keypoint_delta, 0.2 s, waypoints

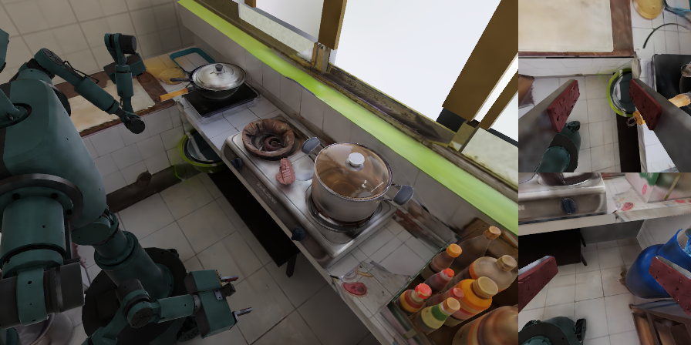R -57 818 277, 70 61 36, 43 3 -90, 86. L -583 705 1190, -11 88 46, 85 -16 51, 47. Camera 963, 0 75 67, 100 1 0

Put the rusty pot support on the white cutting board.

R500500500500500499500500499 L590497447545503478521502512
